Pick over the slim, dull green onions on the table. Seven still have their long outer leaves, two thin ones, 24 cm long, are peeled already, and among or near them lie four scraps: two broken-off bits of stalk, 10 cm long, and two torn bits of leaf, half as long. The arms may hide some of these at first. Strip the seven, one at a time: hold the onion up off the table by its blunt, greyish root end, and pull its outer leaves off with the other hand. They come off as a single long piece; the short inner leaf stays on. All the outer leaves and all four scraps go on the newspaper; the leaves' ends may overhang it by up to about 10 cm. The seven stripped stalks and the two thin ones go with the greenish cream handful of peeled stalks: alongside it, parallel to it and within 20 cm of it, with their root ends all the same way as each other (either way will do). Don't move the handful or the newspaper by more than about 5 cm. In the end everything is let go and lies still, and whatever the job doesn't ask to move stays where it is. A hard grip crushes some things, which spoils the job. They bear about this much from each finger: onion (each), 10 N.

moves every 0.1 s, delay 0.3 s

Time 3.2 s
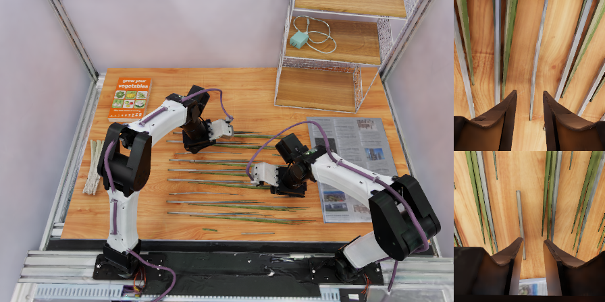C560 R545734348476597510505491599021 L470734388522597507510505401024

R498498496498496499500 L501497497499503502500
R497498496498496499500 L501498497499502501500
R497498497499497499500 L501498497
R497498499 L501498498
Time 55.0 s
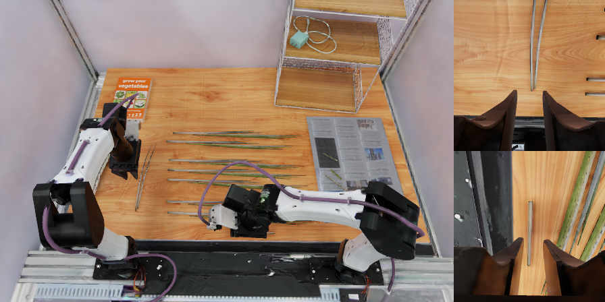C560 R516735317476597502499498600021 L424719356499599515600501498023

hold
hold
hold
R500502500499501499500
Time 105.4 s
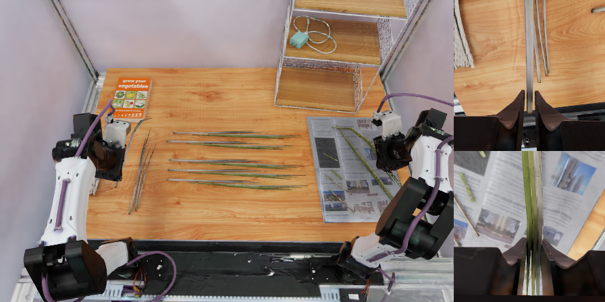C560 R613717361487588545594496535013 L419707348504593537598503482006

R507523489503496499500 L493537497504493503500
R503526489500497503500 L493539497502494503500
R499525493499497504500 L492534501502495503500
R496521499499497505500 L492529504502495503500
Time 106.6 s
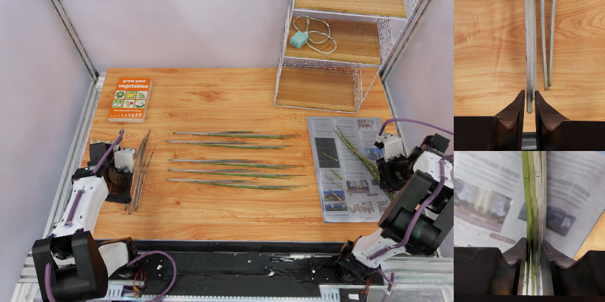C560 R619732353487591540593498536013 L419732341503595531599500490006

R494506499502498503500 L494510500496497502500
R494505499502498503500 L494509500496497502500
R494504499502498503500 L494508501497497502500
R494505499502499503500 L494505501498497502500
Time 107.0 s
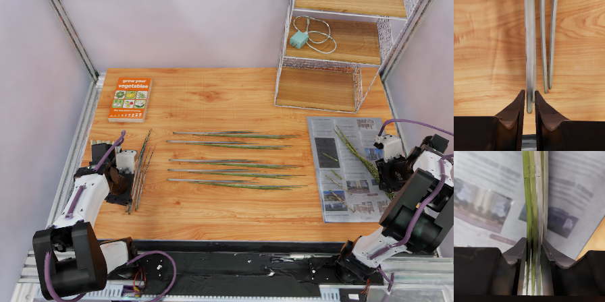C560 R618733353486591539593499536013 L419734340503596527600499490006

R495504499502499503500 L494503502499497502500
R497503499 L494502502500497502500
L494502502500497502500
L494502502500497503500
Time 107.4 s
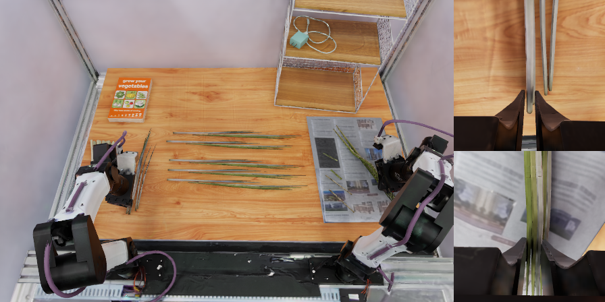C560 R617734352484591539593500537013 L419736340504597524600498490006

L495502502500497502500
L496502501
L497501501
hold
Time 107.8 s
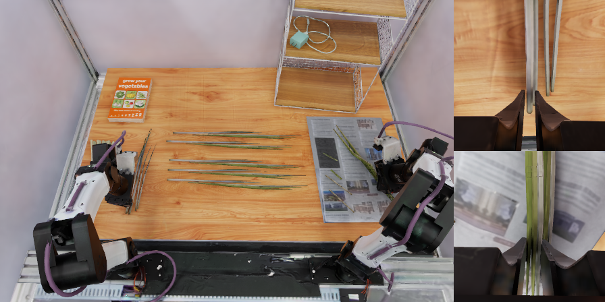C560 R617734353483590541593501537013 L419736340503597524600499492006

hold
hold
hold
hold
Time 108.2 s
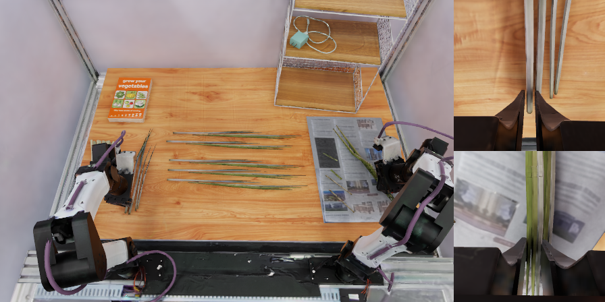C560 R617734353483590541593501537013 L418736341501597524600500493006

R500500499499500500521 L501500500500501500518
R500500499499500500521 L501500499499501500518
R500500500499500500517 L500500500499501500514
L501500500
hold
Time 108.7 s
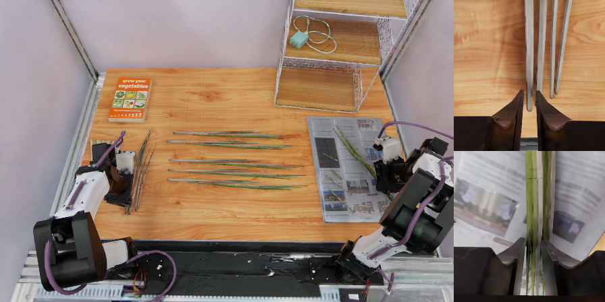C560 R617734353483590541593501537033 L418736341501597524600500493023

hold
hold
R499494499500498500500 L501496501501502500500
R499488499501497501500 L501494501501504500500
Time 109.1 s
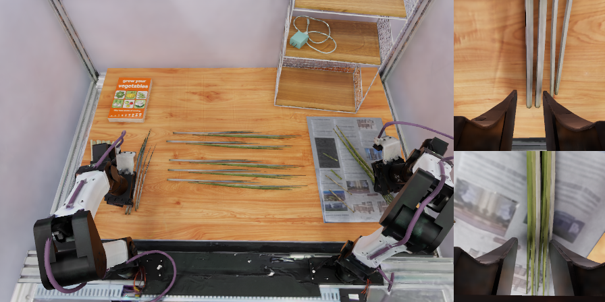C560 R617734353483590541593501537034 L418737340501597524600500493024

R493477500503492503500 L504488503501509500500
R488465503506488504500 L506483504501514500500
R477459505509484506512 L509477508502520500500
R465458505511481507512 L512474509503523500500
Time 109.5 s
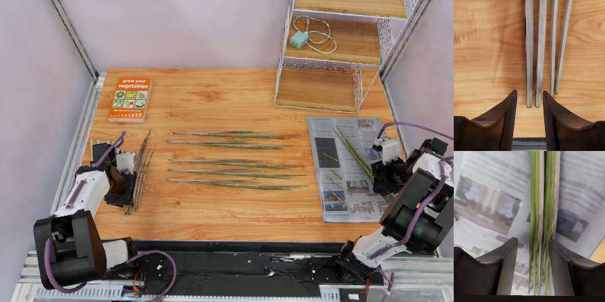C560 R616734351481590538592503539034 L418737340501597523600500492024

R464464503511483507509 L513477507503522500500
R456472503510483508500 L515481506502521499500
R451478505510482508500 L516484505501521499500
R445482505510481508500 L517485507501522498500
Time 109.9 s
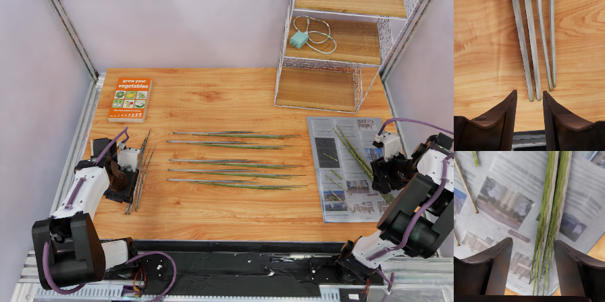C560 R611725352472587541586504551046 L419731342503597524597502476024

R456487503508486507500 L514488506501517498500
R455491499507487508500 L515491507501517498500
R454493499506487508500 L517494507501517498500
R446493500507485509500 L521495509501520498500
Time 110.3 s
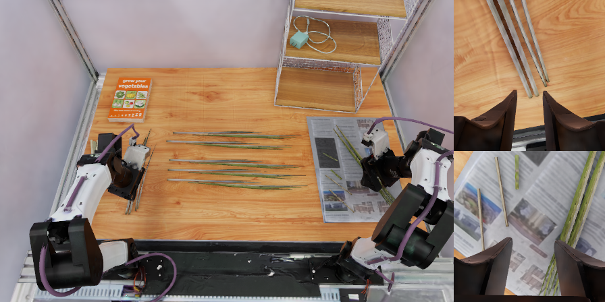C560 R600720354462582542578503563046 L422728344506597524592503462024

R455492501507487508500 L518495509501517498500
R457491502508488508500 L518495510501517498500
R457491504509489508500 L518495511501517498500
R449492504509486509500 L521495512502519498500
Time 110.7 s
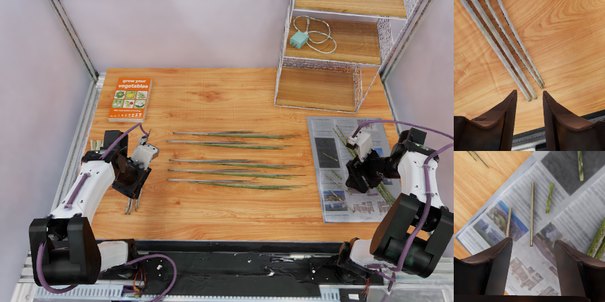C560 R588720353452579539568506573046 L426728345509597522586503449024

R457491504508489508500 L518495510502516497500
R458490505508490508500 L519495511502516497500
R457490505508490509500 L520495513502517497500
R449490504509488510500 L523495514502520497500
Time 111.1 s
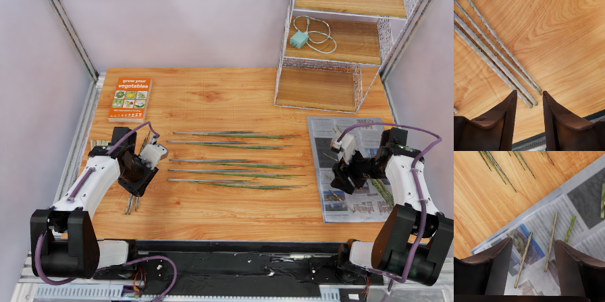C560 R576719353443574535557505582046 L429728347512597520577504437024

R458490503507490509500 L520495512502517497500
R458491504508491509500 L519495512503517497500
R457491505508490509500 L520495513503517497500
R449492504509487510500 L523496514503520497500
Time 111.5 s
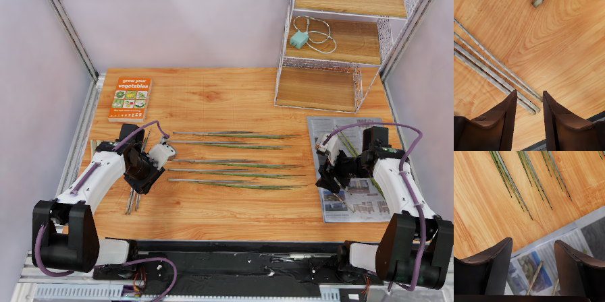C560 R564718353435570531546503589046 L433728350515597518568503426024

R459491504507490509500 L520496512502517497500
R459492506508490510500 L520497513503517497500
R457494506507490510500 L521498513503517497500
R449497504508487510500 L524499514503520497500
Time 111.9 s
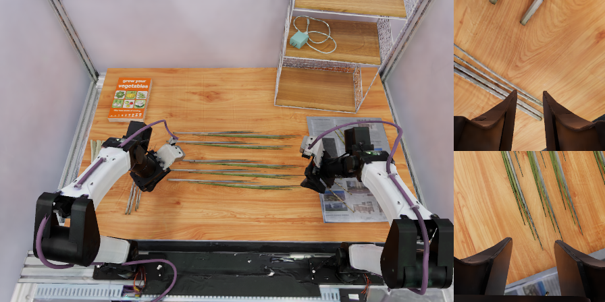C560 R552718353429565526535500594046 L437728352517597516556503417024

R458497503506489509500 L521498513503517497500
R459498504506489509500 L522500514503518496500
R461498505506490509500 L522501514503519496500
R458499504506489509500 L524502514503520496500
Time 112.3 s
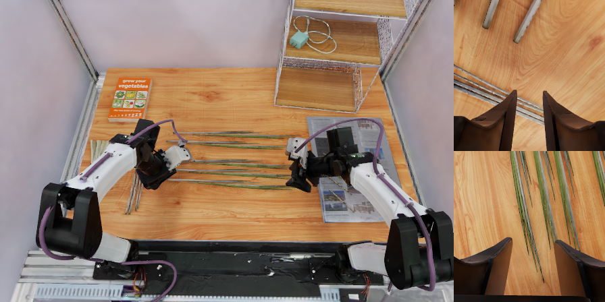C560 R538718353422559520522496598046 L442729354519597512542503409024

R468498502505492508500 L520500512503516496500
R474496503505494508500 L521501512503517496500
R478495502504495507500 L522501513503518496500
R477496500503494507500 L524503514503520496500
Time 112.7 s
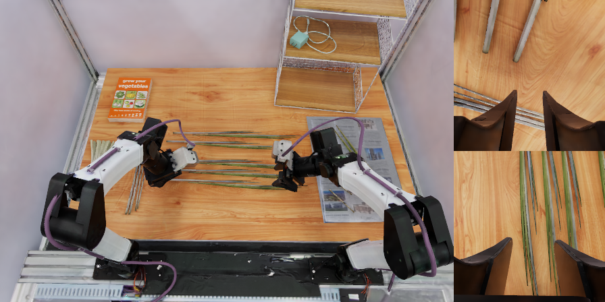C560 R529720354418555514513493599046 L445731356521597509528503404024

R481497499502494506500 L520501511502516496500
R486496499502496505500 L518500510502514496500
R490494499502497504500 L517499509502513496500
R491494498501498504500 L518499509502513496500
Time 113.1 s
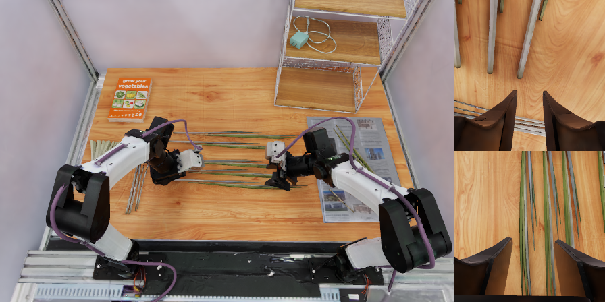C560 R525720355416552513510491599046 L448733358522597507517504401024

R491495498501498504500 L519500508502513496500
R492495498501498504500 L516499507502511496500
R493496498501498503500 L516499507502510495500
R496498498 L516499507501510496500
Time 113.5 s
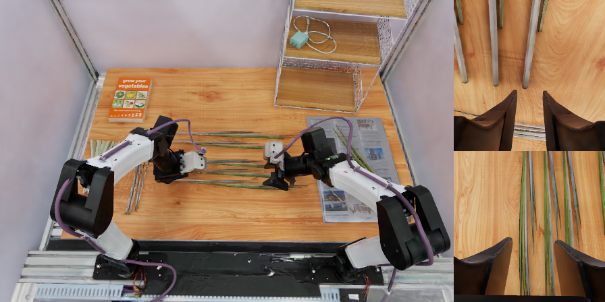C560 R524720356415551513509490599046 L451734360522597506507504400024

R498499498 L515498506501508496500
L514497505501507496500
L511496503501505496500
L510496502501504496500
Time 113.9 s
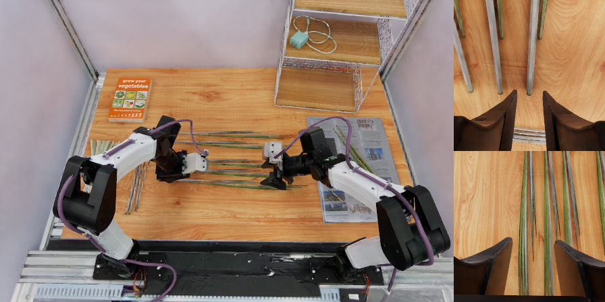C560 R522718355413549512507489599046 L452735361523597505500505400024

L510496502501503496500
L510496502501503496500
L509496502501503496500
L507496502500502497500
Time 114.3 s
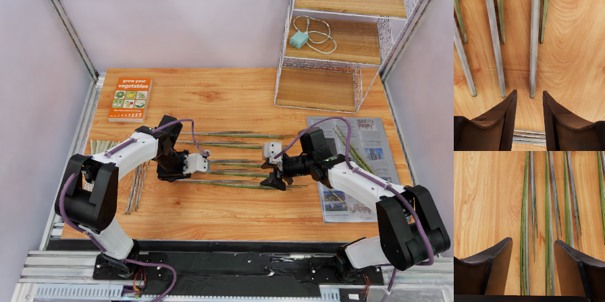C560 R522719355413549511507490599046 L453735362523597504497505400024

L504498501
hold
L499501498
L498502498
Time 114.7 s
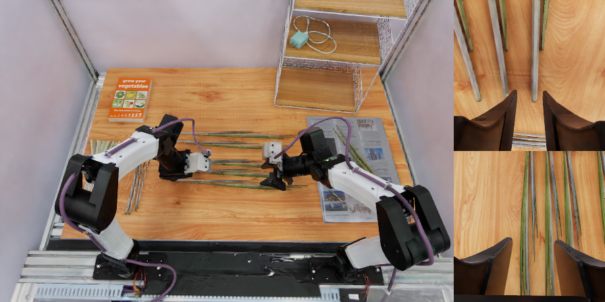C560 R522719355413549511507490599046 L455734362526596504495506400024

L498502498
L498502498
L498502498
L498501498
L498501498
L499500498
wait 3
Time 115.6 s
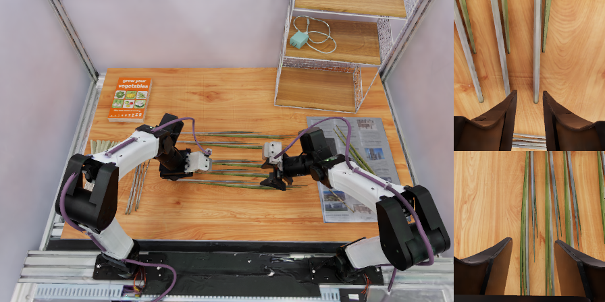C560 R522719355413549511507490599046 L456734363527596504495506400024

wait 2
L498503500
L498506500499500502500
L497508500
L497510499498500502500
L497510499498500502500
L497509499498500502500
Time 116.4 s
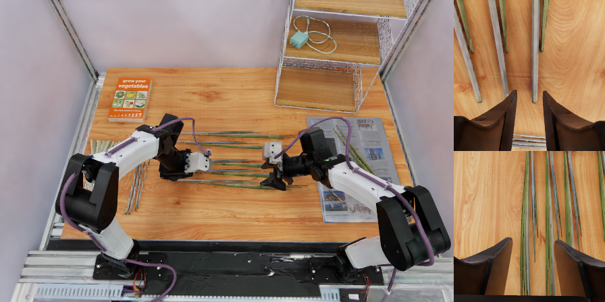C560 R522719355413549511507490599046 L455735362526596502495504400024

L497510499498500502500
L497510498498500502500
L497509499498500502500
L497510498498500502500
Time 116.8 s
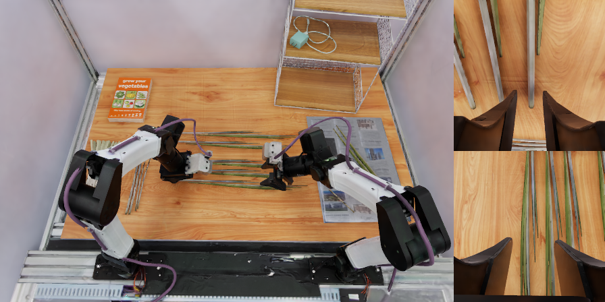C560 R522719355413549511507490599046 L455737361525597500495501400024

L497511498497500502500
L497510498498500502500
L500500500500500500500
hold
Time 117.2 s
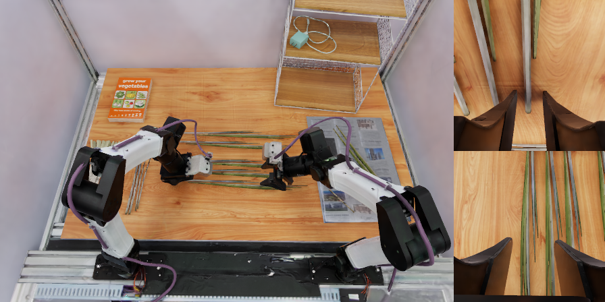C560 R522719355413549511507490599046 L455739361524597497495498400024

hold
hold
L500501500500500500483
L500502499499500500483
L499502499499500500488
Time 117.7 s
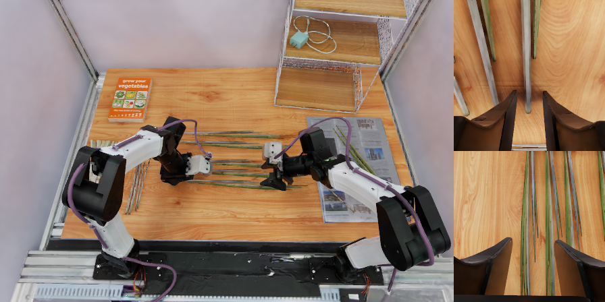C560 R522719355413549511507490599046 L455739361524597497495498400024

L500502499
L500491500
L500480500
L500457500
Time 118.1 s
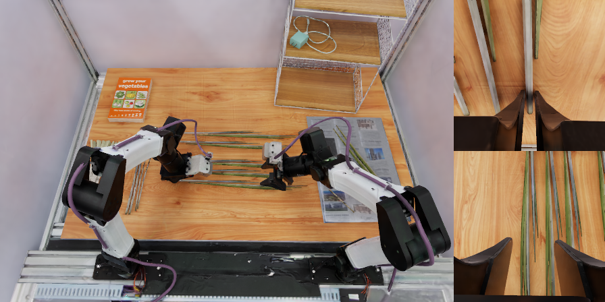C560 R522719355413549511507490599046 L455739360524597497495498400006

L500437501
L499422499
L498415494
L496432488
L494451484496500501500
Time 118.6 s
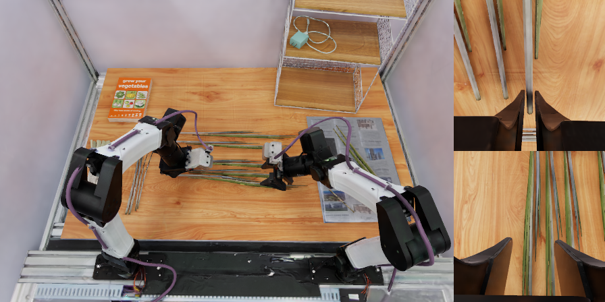C560 R522719355413549511507490599046 L456726364525597498495499400006

L494474482495500502500
L495486485496500502500
L497491490
L499492495
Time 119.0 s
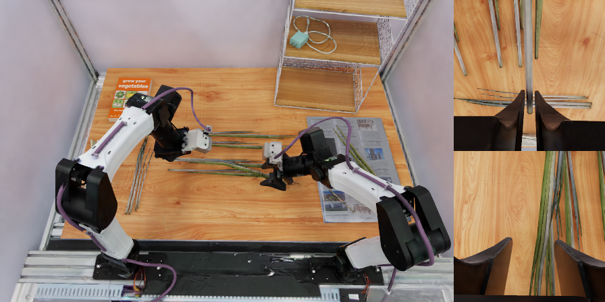C560 R522719355413549511507490599046 L456708363525597498495499400006

L500492498
L500492499
L500492500
L500493500
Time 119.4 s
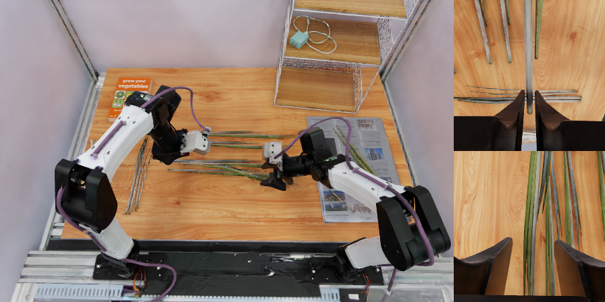C560 R522719355413549511507490599046 L455708361523597495494496400006

L500496500
hold
hold
L499502500
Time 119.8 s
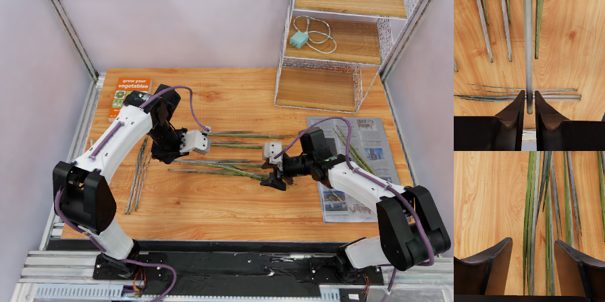C560 R522719355413549511507490599046 L455706361524597497494498400006

L499502500
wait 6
R501509500497500499500
R502519499493500498500
R503529498490500497500
R503536497487499496500
R503530497490499497500
R503519498493500499500
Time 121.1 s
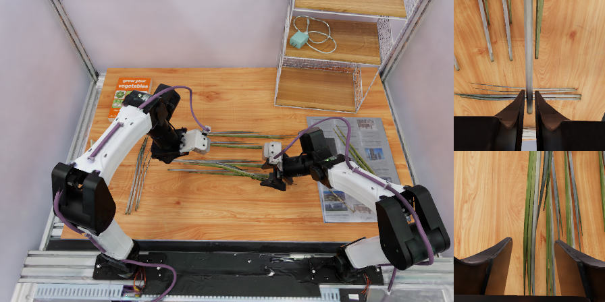C560 R522720355414550511507491599046 L455706361524597497494498400006

R502508500497500500465
R501504501499500501465
R501504501499499501474
R501504501
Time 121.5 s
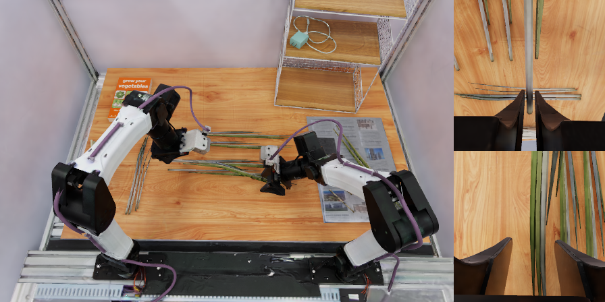C560 R522728353416554505507501600042 L455706361524597497494498400006

R501504501
R501504500
R500502500
hold
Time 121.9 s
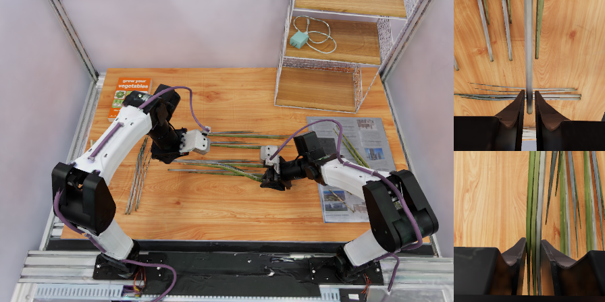C560 R522728353416554505507501600014 L455706361524597497494498400006

R501495501500500499500
R501491500500500496500 L499500500
R504480500499501489500
R506470500499501482500 L498500500
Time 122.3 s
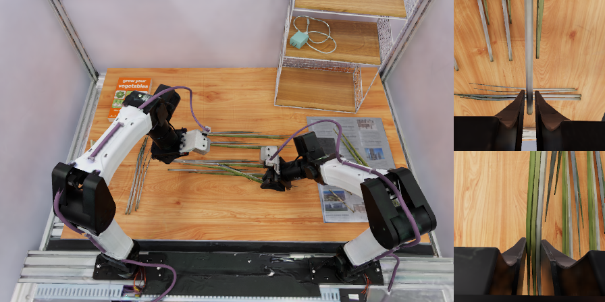C560 R522729353416554504506502600014 L455706361524597497494498400006

R510461500500502476500 L496500500
R511457495500501472500 L496500500
R519466490499502472500 L493500500
R528475487497503472500 L490500500
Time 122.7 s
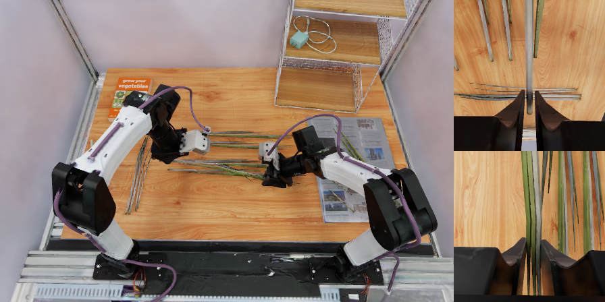C560 R523723355421562504507503600014 L455706361524597497494498400006

R538486486497503476500 L486500500
R542491485497503480500 L485499500
R543492487499502484500 L483499498
R544491490500502487500 L483498497
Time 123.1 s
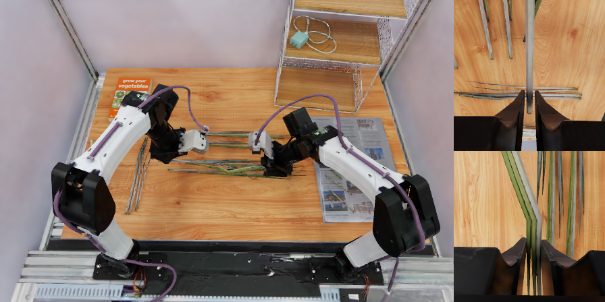C560 R525714356434575505508501600014 L454706361524597497496498400006

R542484494501501489500 L482496496
R539479495502500491500 L483494496
R534467495502499492500 L484490496
R531458493502499493500 L485488495500503499500
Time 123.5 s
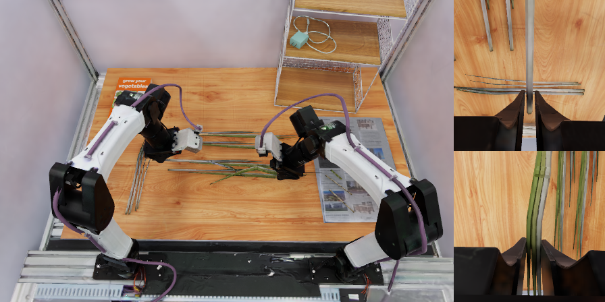C560 R535714353444582502510504599014 L449707362523597497497498400006

R525459492502499494500 L488487495500503498500
R524457491501500495500 L489485496501501498500
R526458490499502495500 L489483497502499498500
R526458491499504495500 L491482498503498498500
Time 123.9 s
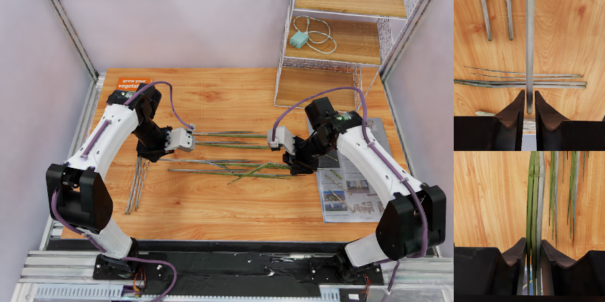C560 R544704355446584505511501599014 L444707363523597496497497400006

R531463498498509495500 L489482497504492497500
R535472501496514496500 L487484496504487497500
R531484500495512496500 L490486496504488497500
R533493505495516496500 L489491493503484497500
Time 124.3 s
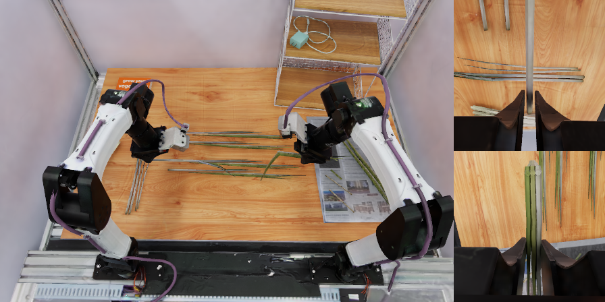C560 R549691356447584510514498599014 L440706362523597497500497400006

R534498508495518496500 L490496492502481497500
R530499508496517497500 L491498494501482497500
R535499514497520497500 L489496497503480497500
R536499517497522497500 L489496498504479496500
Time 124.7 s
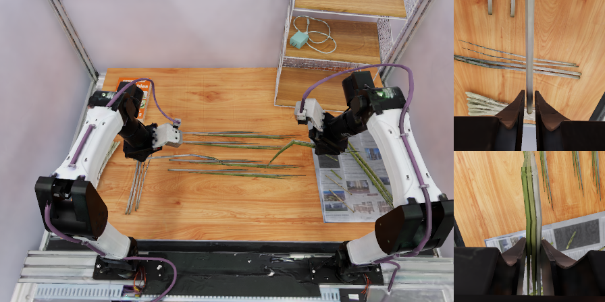C560 R558687359449584515528499596014 L436703360524597503513500401006

R531499516498519497500 L490497497504481497500
R535499521499522497500 L489496497504480497500
R537499522499523497500 L489495498505478497500
R532497520500520497500 L490496499504481497500
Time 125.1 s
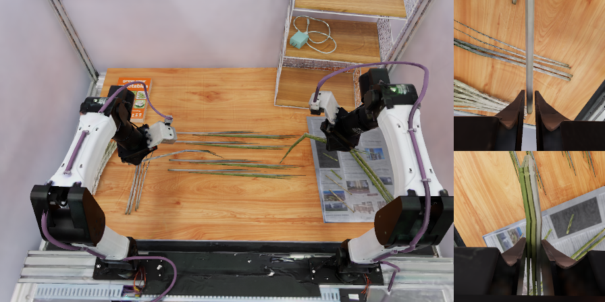C560 R567688363451585521543502590014 L432704359524597508529501404006

R537497523500522496500 L488497499504479497500
R537498523500523496500 L487496499505478498500
R532498520500521496500 L489498499504481498500
R537498522500523496500 L487497499505480499500
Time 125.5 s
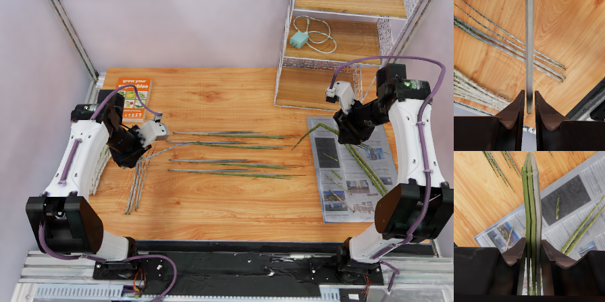C560 R578689370456585529560504580014 L429703358523596515549502413006

R539498524500524496500 L486496500505478499500
R534496522500521497500 L486497500504481499500
R537500522500523496500 L484496500505478499500
R538503520500525496500 L482497500505476500500
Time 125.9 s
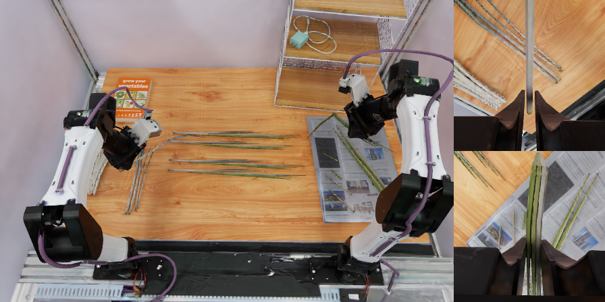C560 R585690375462586535572504569014 L426704356522595520562503422006

R536513512500525496500 L480498498505472500500
R535522504501524496500 L478497498506470500500
R528529490501518495500 L479496500506472500500
R522532478501514494500 L481496501506474500500
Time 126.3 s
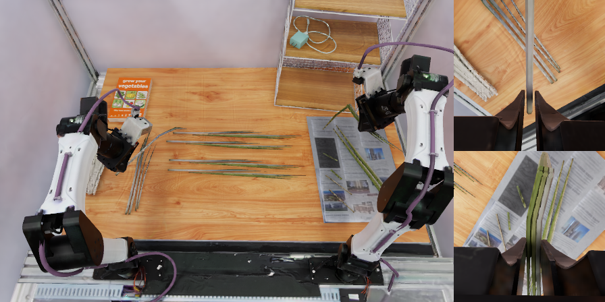C560 R596692382471586541585504552014 L421704354517595527579503439006

R519522476505510492500 L483496502505477500500
R521514476508507490500 L484497502505479500500
R523513475509506489500 L484497501505480500500
R524517474508504489500 L484497501505480501500
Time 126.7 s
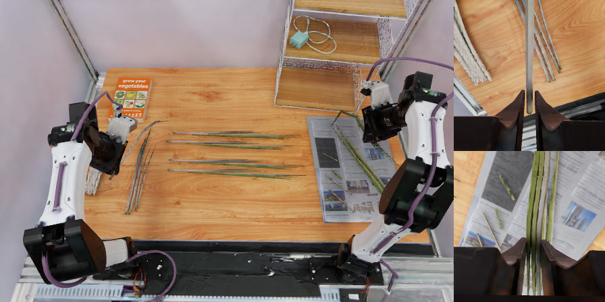C560 R601705377475588540591507541014 L417704353511594533591504458006

R521513480506502490500 L487497502505484501500
R521514480506501489500 L489501501505486501500
R522515480506500489500 L490506500504487501500
R523521473506500489500 L489510498504486501500
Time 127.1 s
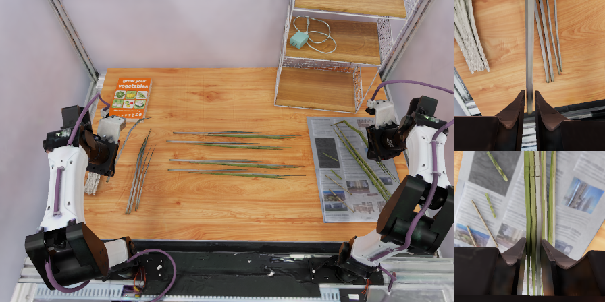C560 R605712367481587545593502536014 L413704352506593535597504475006

R519514479505500491500 L490506501504489502500
R517514485503499493500 L493516500505491502500
R513516488502498494500 L497525498505493503500
R511521486500499496500 L500533495505494502500
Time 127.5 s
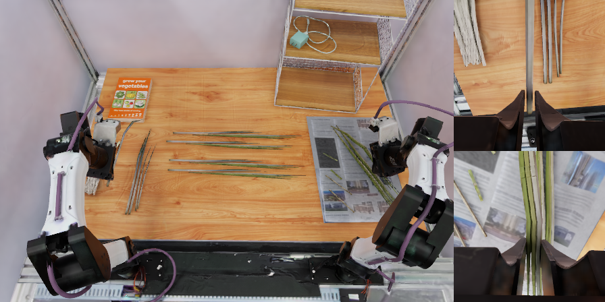C560 R610719359486587547594497534014 L412707350503593536599502486006

R506524486497499499500 L501535496504496502500
R503520492496499501500 L500533501505497503500
R501519497496499502500 L500531503504498503500
R500517496496499502500 L500522506504499503500
